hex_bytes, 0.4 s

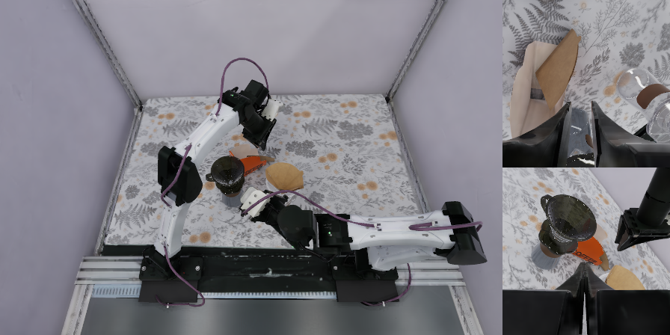R -16 661 313, -65 16 75, 61 -49 63, 0. L 2 775 540, 41 89 17, 69 -19 -69, 20. Camera 947, -4 86 50, 100 4 0

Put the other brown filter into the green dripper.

805800803800800800FFF8138989848597EDC37C51
